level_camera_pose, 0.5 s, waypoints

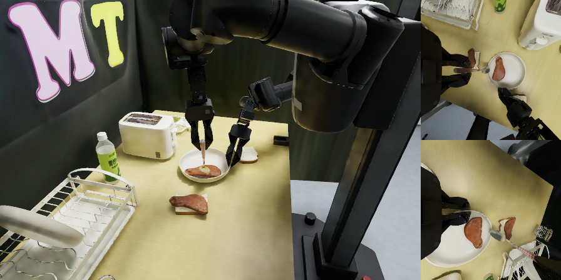R 81 623 824, -30 79 -53, -96 -24 17, 3. L -25 464 712, 7 100 1, 99 -7 9, 13. Camera 662, 0 52 85, 100 0 0
R520656456470579447404476517003 L494616428507600501599493509013

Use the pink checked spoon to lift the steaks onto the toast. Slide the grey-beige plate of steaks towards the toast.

R520656456471579447404476517000 L494626429506599513599493509000
